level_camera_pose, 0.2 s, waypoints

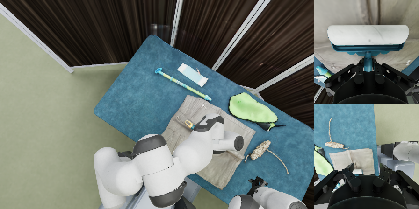R 393 919 -186, -2 100 0, -65 -1 -76, 85. L 262 1176 89, -32 92 22, -59 -2 -80, 26. Camera 1219, 0 98 22, 100 0 0
R598730204498600500435499424085 L565794272468592522441498420026

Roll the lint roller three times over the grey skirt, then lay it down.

L548792284471593521440500420000
